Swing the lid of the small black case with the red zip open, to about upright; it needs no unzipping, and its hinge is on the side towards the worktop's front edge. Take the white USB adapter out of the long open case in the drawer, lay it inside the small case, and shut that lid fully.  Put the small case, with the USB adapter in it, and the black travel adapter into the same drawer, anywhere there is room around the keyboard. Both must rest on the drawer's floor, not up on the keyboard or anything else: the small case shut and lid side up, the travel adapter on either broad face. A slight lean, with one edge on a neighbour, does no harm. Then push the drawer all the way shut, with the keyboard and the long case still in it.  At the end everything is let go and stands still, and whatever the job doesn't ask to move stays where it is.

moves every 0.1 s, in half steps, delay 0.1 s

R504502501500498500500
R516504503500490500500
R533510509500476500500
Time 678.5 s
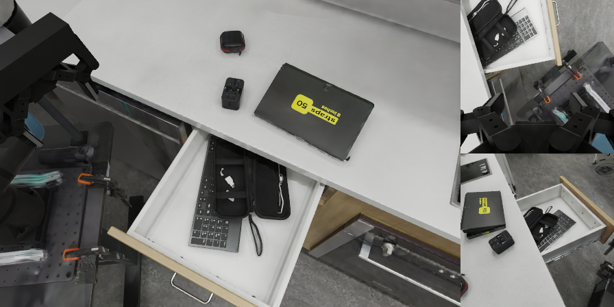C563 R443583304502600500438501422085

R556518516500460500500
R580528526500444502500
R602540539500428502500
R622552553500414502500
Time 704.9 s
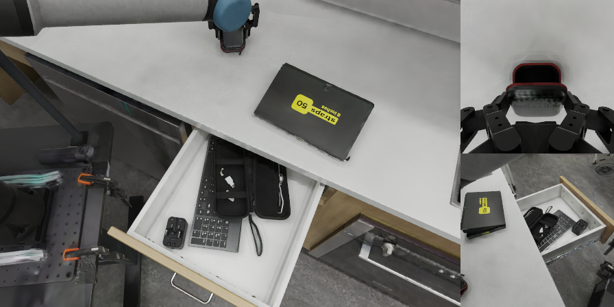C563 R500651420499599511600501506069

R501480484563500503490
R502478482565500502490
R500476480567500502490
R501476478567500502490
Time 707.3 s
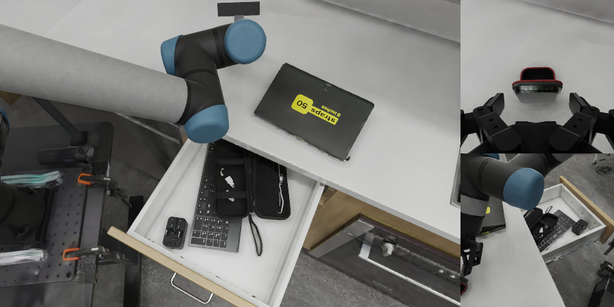C563 R501643407495568573600502506084

R500454471475498494500
R500454471474498496500
R501460478480498496460
R499466485486500497460
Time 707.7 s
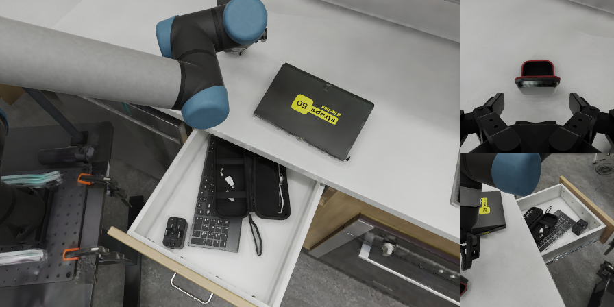C563 R502639403495576565600501506084

R500474492493500496460
R498480498
R498482500498500498469
R500484502500500498483
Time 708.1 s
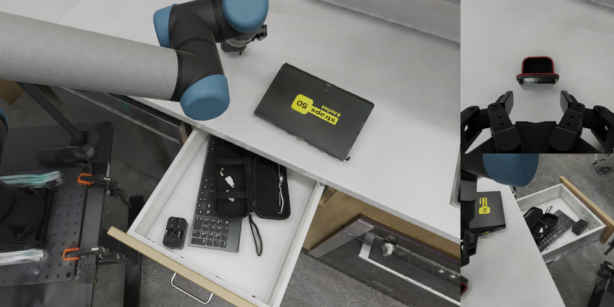C563 R502637402495579561600501506054

R500486502
R500488502
R500490502
R500494500
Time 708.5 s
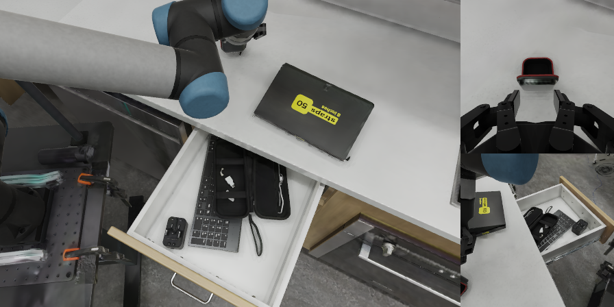C563 R502636402496579561600501506045

hold
hold
hold
hold
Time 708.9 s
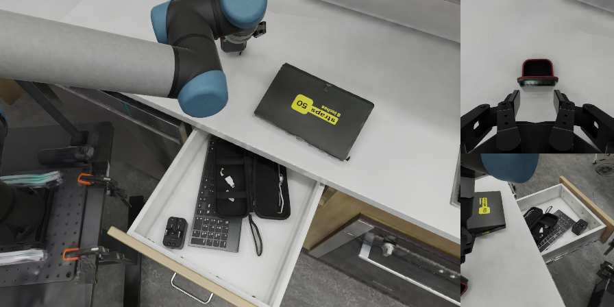C563 R502635402496579562600500506045

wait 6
R504510482497498497500
R512526433486496491500
R521548363471490483500
R525570282452484477500
R518584209438476474500
R510566255447478480500
